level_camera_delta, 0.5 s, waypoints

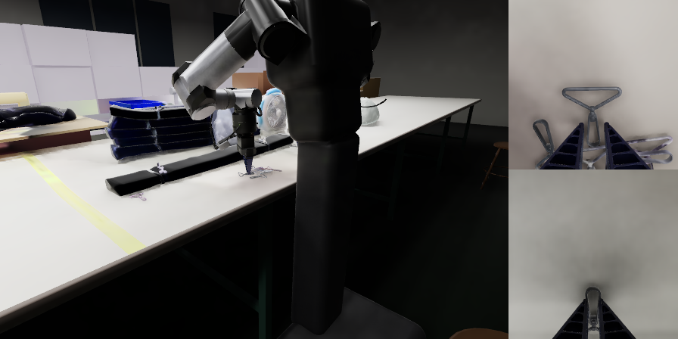R 237 359 1481, 0 100 -1, -68 0 -73, 11. L -28 358 1066, 0 100 0, -26 0 97, 21. Camera 372, 0 31 95, 100 1 0

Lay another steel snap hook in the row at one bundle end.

R500500501500499500511 L502501499500500500479
